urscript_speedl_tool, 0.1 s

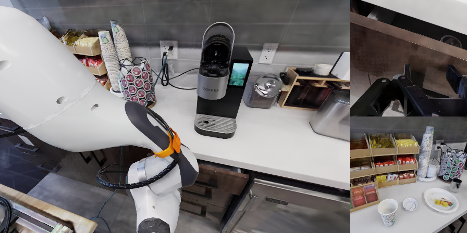R -16 570 354, 10 61 79, 99 -16 0, 54. Camera 495, -2 61 79, 100 3 0

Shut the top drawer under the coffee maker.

speedl(in_tool([0.032, 0.012, 0.040, 0.00, 0.00, 0.00]), a=5)
rq_move(98)
